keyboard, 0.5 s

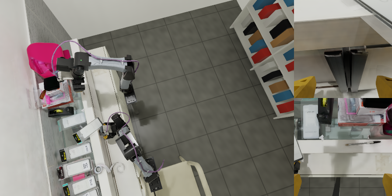R -415 916 330, -45 89 -12, -29 -1 96, 93. L -321 1264 55, -87 45 -21, -22 2 97, 65. Camera 1418, 0 97 24, 100 0 0

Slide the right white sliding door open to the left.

L> x1
